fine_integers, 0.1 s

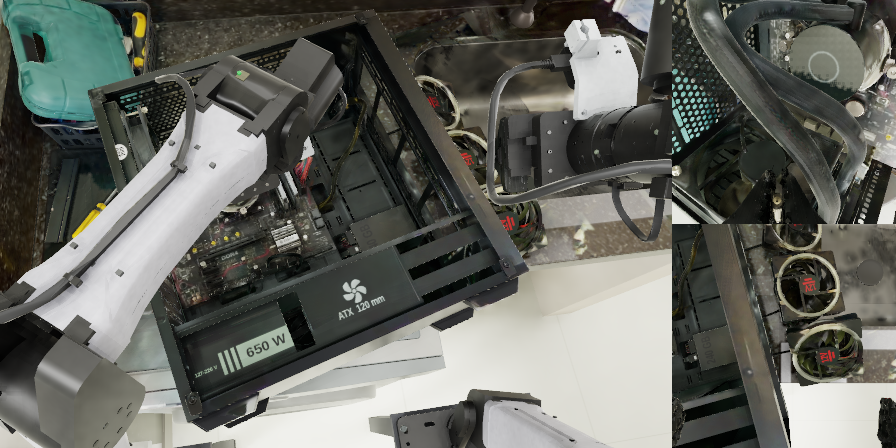R 271 -273 317, 48 -1 -88, -1 -100 0, 94. L 374 70 188, 43 38 -82, -81 -24 -54, 7. Camera 54 -1 725, 37 -11 -92, -14 -99 7
27082,-27309,31681,30393,-135,7728,9400,37357,6987,18778,-20837,14451,-1918,655

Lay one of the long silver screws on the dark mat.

27072,-27300,31690,30395,-135,7731,9400,36577,7805,21283,-21009,14114,-2217,390
